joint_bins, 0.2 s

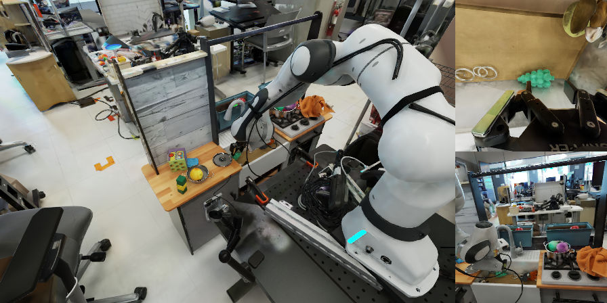R joints -17 74 13 -91 5 176 -27, 656 -33 -42, 24 17 -96, -13 98 14, 59. Camera -15 472 781, 60 -40 -70, -56 -83 -1

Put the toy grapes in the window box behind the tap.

139 127 117 126 129 134 136 255
